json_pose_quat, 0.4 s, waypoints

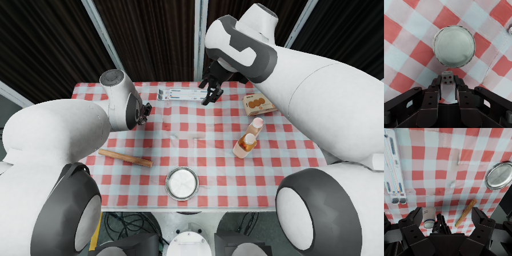R 577 -95 241, -19 45 -87, -98 -8 17, 75. L 554 164 75, 5 -3 -100, 57 -82 6, 17. Camera 167 -45 893, 39 -1 -92, -2 -100 0
{"right": {"position": [0.577, -0.095, 0.241], "rotation": [0.102, -0.698, 0.669, 0.233], "gripper": 0.075}, "left": {"position": [0.554, 0.164, 0.075], "rotation": [0.024, 0.953, 0.300, 0.019], "gripper": 0.017}}

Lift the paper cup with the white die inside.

{"right": {"position": [0.593, 0.059, 0.202], "rotation": [0.053, -0.609, 0.783, 0.118]}, "left": {"position": [0.488, 0.232, 0.165], "rotation": [0.118, 0.980, 0.113, 0.115], "gripper": 0.000}}
